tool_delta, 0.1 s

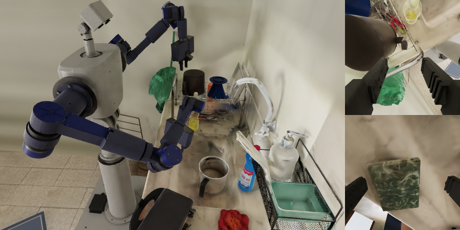R 12 800 857, -17 98 -7, 75 9 -65, 81. L 62 467 1155, 7 99 7, -61 10 -79, 36. Camera 857, 0 56 83, 100 0 0

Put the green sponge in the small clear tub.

R492490498504494492501 L499500503500499500501
